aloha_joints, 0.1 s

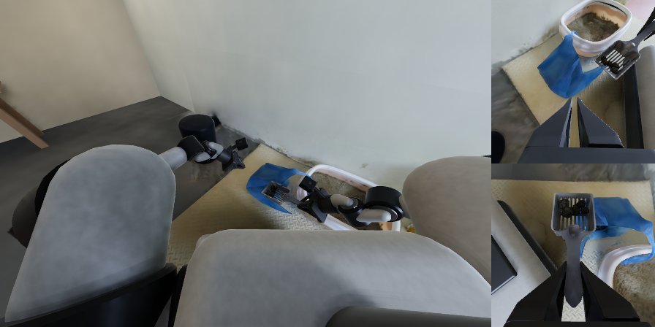R joints -18 101 -60 -149 40 17 2, 315 -163 264, 39 44 -81, 78 -63 2, 21. L joints -19 56 -30 -125 18 33 -50, 480 68 301, 13 -69 -71, -98 -18 0, 9. Torso joints 26. Base. Camera 64 59 753, 69 -1 -72, 0 -100 1
[-0.339, 0.980, -0.529, -2.174, 0.316, 0.572, -0.869, 0.10, -0.306, 1.757, -1.039, -2.596, 0.695, 0.305, 0.042, 0.24, 0.026, 0.000, 0.000, 0.000]

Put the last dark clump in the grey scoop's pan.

[-0.339, 0.980, -0.529, -2.174, 0.316, 0.572, -0.868, 0.09, -0.306, 1.757, -1.039, -2.596, 0.695, 0.306, 0.042, 0.00, 0.026, -0.001, 0.010, 0.017]
